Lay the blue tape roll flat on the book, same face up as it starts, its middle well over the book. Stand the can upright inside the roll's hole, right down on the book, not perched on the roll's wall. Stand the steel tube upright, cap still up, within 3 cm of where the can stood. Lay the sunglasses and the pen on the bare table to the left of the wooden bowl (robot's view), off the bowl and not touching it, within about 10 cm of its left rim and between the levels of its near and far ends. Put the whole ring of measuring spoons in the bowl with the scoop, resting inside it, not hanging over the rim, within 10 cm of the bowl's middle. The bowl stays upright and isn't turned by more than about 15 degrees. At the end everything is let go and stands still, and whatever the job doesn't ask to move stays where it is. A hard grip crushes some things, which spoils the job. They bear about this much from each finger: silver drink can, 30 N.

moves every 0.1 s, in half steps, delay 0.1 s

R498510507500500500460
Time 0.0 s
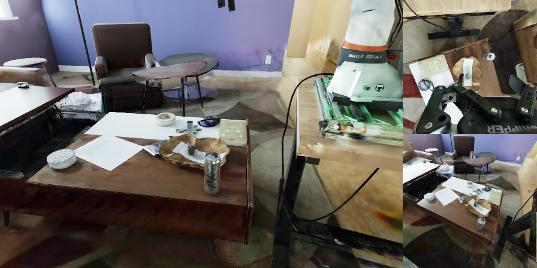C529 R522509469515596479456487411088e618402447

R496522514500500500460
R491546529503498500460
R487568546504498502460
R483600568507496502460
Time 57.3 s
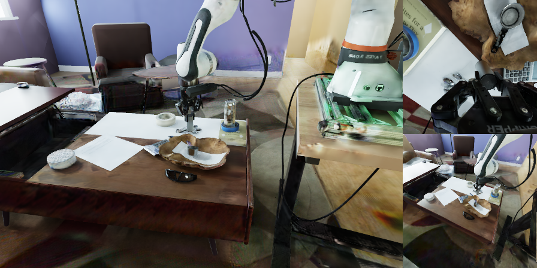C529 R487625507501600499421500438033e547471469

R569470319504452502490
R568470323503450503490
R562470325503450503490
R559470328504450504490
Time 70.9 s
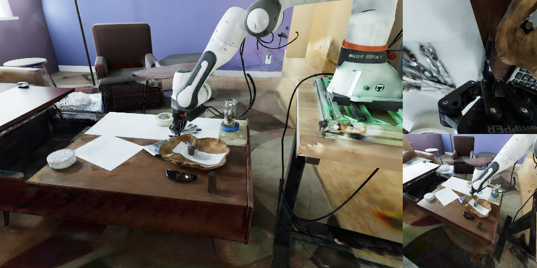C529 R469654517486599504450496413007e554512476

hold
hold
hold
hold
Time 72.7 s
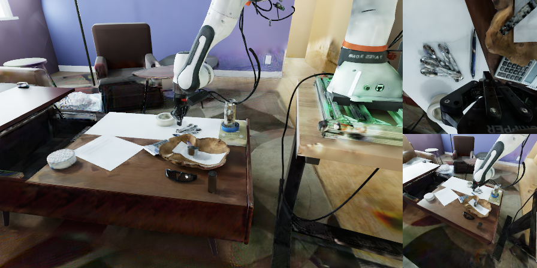C529 R473635517488599505448498415000e549487477

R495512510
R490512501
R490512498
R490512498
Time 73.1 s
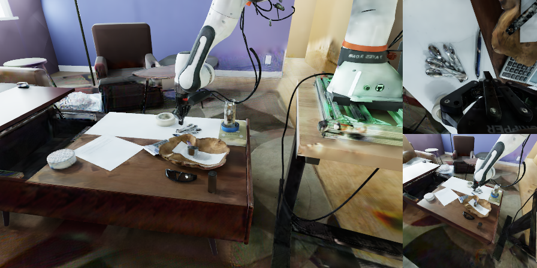C529 R474635519488599506447499415000e549487478

R489512499
R489510499
R489508499
R492504499
R494502502
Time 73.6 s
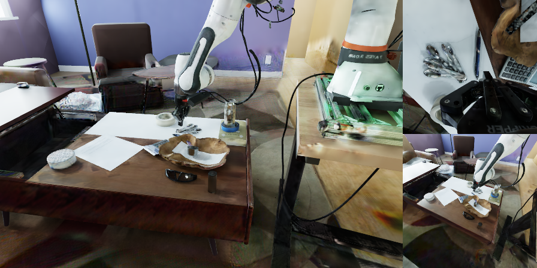C529 R473636519487599506447498415000e549488478

hold
hold
hold
hold
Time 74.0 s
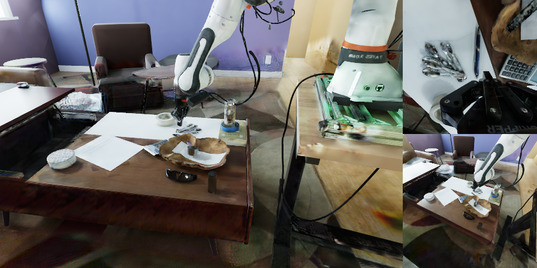C529 R472636519487599505447497415000e550489479

R503500497
R503500497
R503500497
R503500497
hold
R508516501498498494526
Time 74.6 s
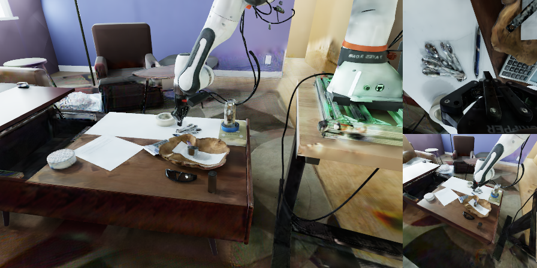C529 R472636519487599505447497415000e550490479

R515534502495498491526
R515550505492498485523
R512560511493498483513
R503548513495498488500
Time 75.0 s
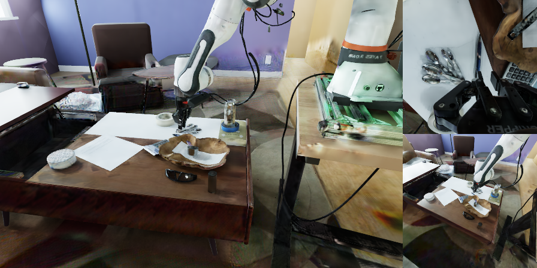C529 R475640518493600502447498415025e550492479

R496546514499498493500
R492544512
R492544509502498496500
R492532509
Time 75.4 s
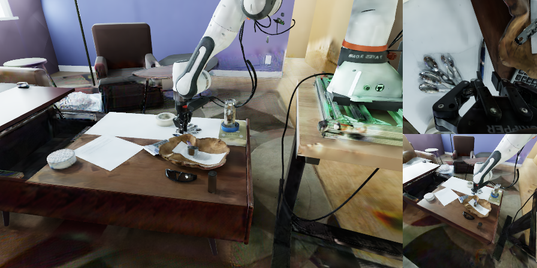C529 R477647518498600499448498415027e552500480

R491528511
R491524511
R492524512
R494524511
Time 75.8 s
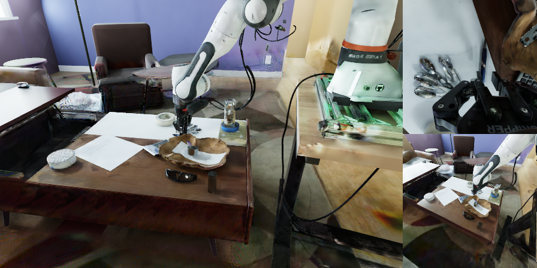C529 R476650518499600498448498415027e553506479

R494524511
R495524510
R494518508
R494512508
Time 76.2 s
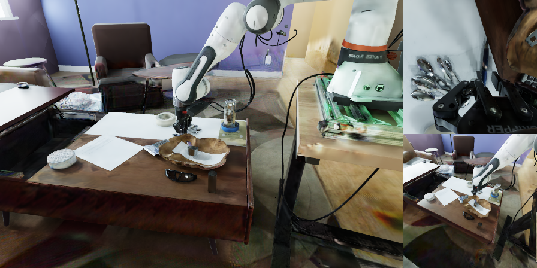C529 R476653519499600498448498414027e555510479

R494506508
R495502507
R495502507
R498502507
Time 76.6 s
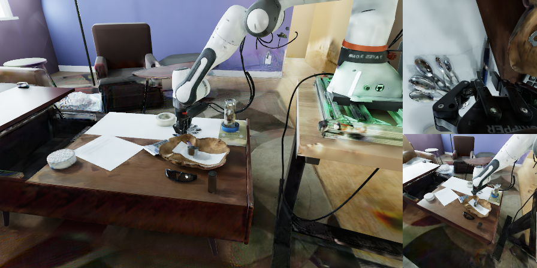C529 R476654519498600498448498414027e555513478

R497502505
hold
hold
R499500496
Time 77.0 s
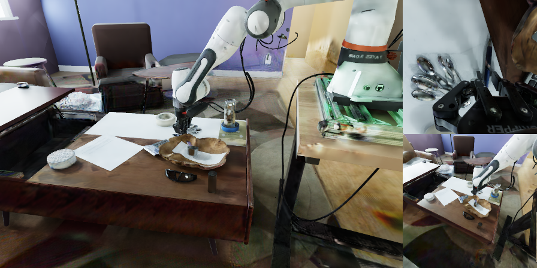C529 R476655520499600499448499415027e556513478

hold
hold
hold
hold
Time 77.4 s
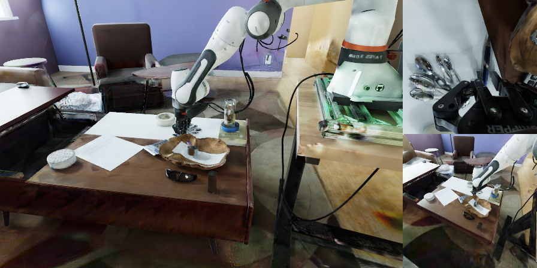C529 R475655519499600500448500414027e555514477

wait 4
R500498500499500501473
R500498500499500501473
R500498500499500501477
R500498500499500501488
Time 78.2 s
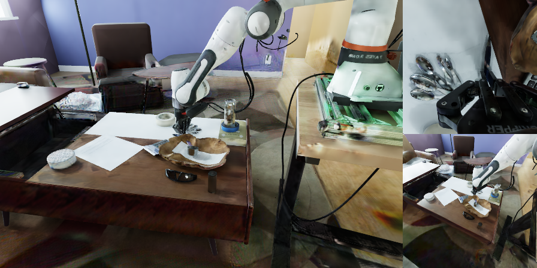C529 R476655520499600500448500414010e555514477

R500498500499500501493
R500498500499500501493
R500498500499500501493
hold
hold
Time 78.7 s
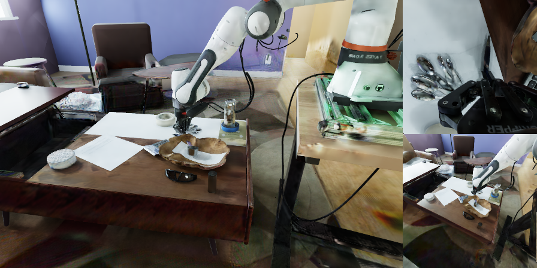C529 R476655520499600500448500414007e555514478

R497500497
R496500496
R497500497
hold
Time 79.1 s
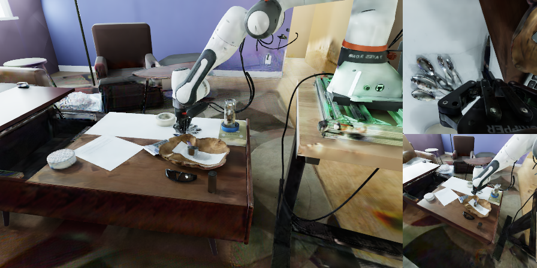C529 R476655520499600500448499415007e555513478

hold
hold
hold
hold
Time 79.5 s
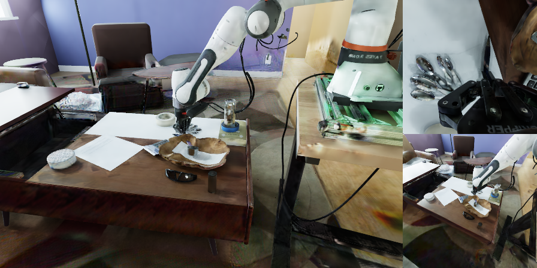C529 R476655520499600500448499415007e555513478

hold
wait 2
R499492499
R499484499
R500466500
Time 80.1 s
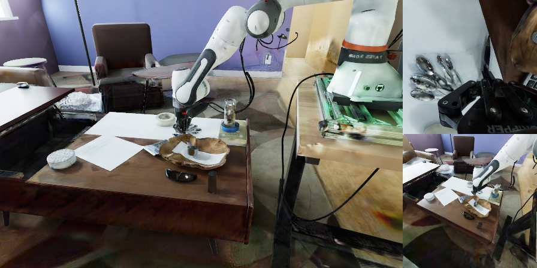C529 R476654520498600500448499414007e555512478

R501448499
R502416493500502497493
R504390486
R504370465499504496493
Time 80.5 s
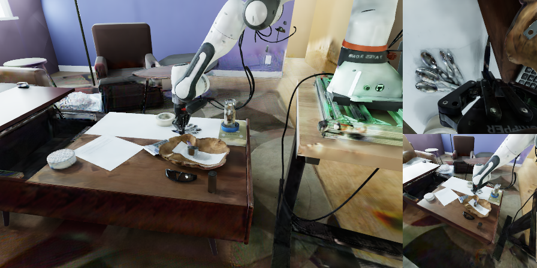C529 R474648520497600500448499415007e553504479

R503358446499506496493
R502376415500508494493
R502396394500510494493
R498438368503514495493
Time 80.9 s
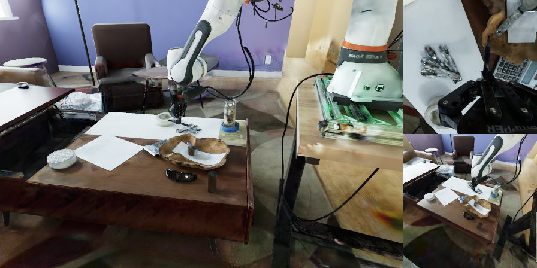C529 R471630514497600499448497415007e549485476

R492472352503516495493
R485508347504516496493
R479532350506518498493
R472546357507518499493
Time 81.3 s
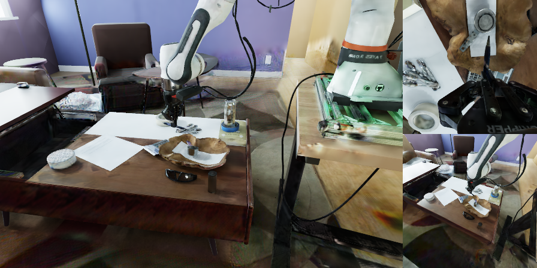C529 R469625489498600497445496417007e545476466

R464554363507518499493
R459562369508516501493
R451568369508516501493
R445578375510516502493
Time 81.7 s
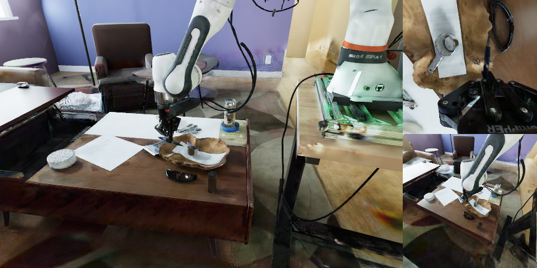C529 R466630464500600496440497420007e543480453

R444584379510514502493
R450588408508512501493
R457586434507510499493
R466580471506508500493
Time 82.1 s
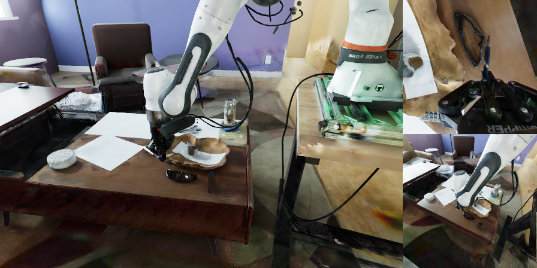C529 R462639444499600497437497422007e542490442

R472576495506506500493
R478564509506506500493
R481556509506506500493
R483546507504506499493
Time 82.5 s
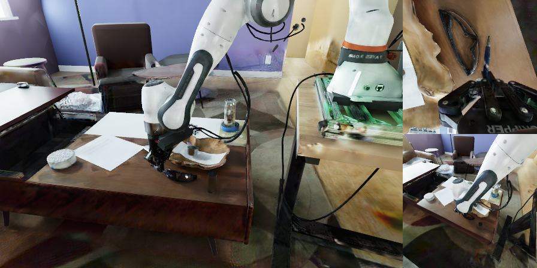C529 R460648441498600498436497423007e544502440

R486538505504506499493
R486532505504506499493
R488528505504504499493
R490522504506504498493
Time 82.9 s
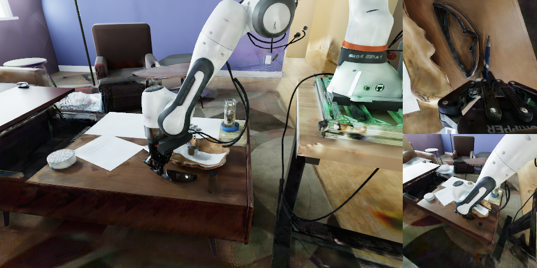C529 R459652441498600498436497423007e546508440

R493516504506504498493
R494512505506504498493
R494512505504504496493
R496510504504504496493
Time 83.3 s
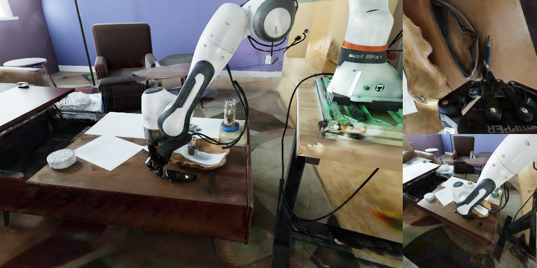C529 R459653442498600498436497423007e547510440

R490508504
R482500500
R482496497
R485496498
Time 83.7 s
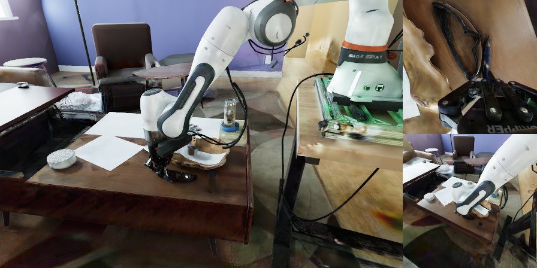C529 R460655442501600499435500424008e548513441

R490496498
R494496500
hold
hold
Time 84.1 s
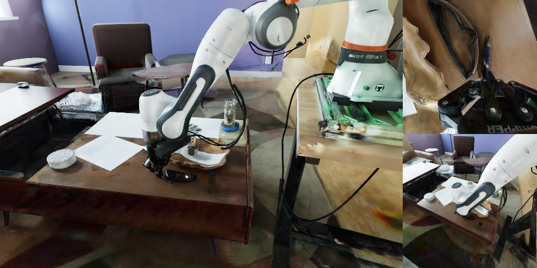C529 R458655442499600500435500424007e548514440

hold
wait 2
R500498500500500500514
R500498500500500500512
R500498500500500500511
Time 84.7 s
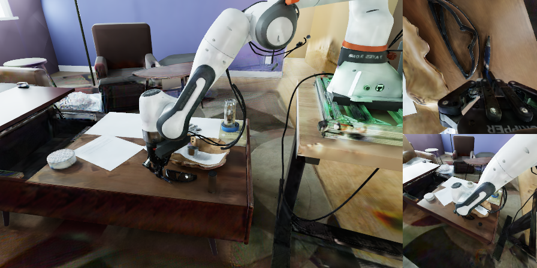C529 R458655442499600500435500424013e548514440

hold
hold
hold
hold
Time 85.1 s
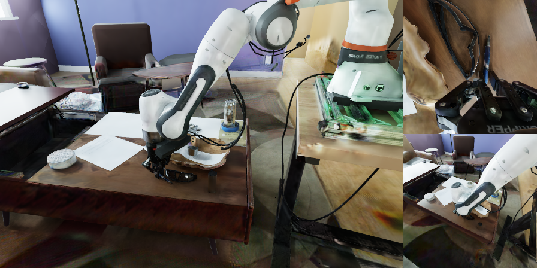C529 R458655442499600500435500424019e548514440

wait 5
R500490500
R500482500
R500466500
R503450500
R507434505500498500500
R514422509499494499500
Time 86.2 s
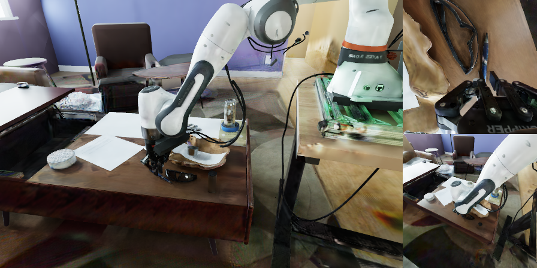C529 R457651443498600501434499424019e547509440

R528418531499488499500
R541418552497482497500
R558430593496474496500
R570442625496470496500
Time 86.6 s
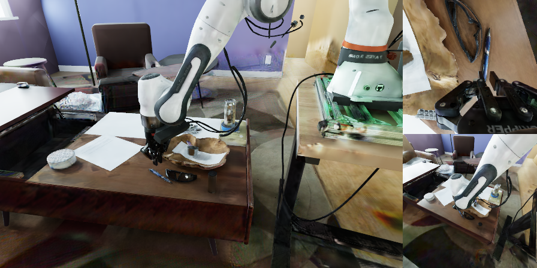C529 R457641448498600502437500422019e543496442

R578462642493464495500
R578476645492460497500
R575488642492456497500
R568494637490454498500
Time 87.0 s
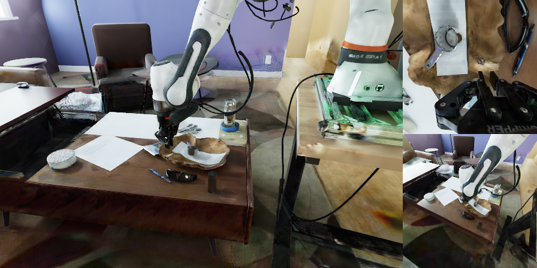C529 R467636472501600502450503414019e543486453

R563498634492452499500
R557498634492452499500
R554500637493454501500
R551500636493454501500
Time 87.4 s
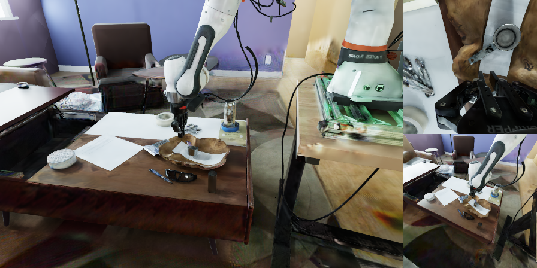C529 R478637495504600501469503405019e546483469

R551502639493456501500
R549504640493456501500
R547508640492460499500
R542514639492464499500
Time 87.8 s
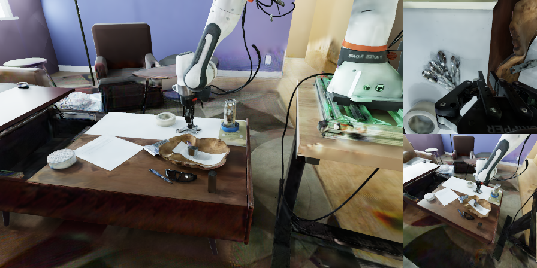C529 R488637518505600502489502401019e551484482

R532522624493470501500
R524530609494476502500
R512538574494484502500
R503544548494488502500
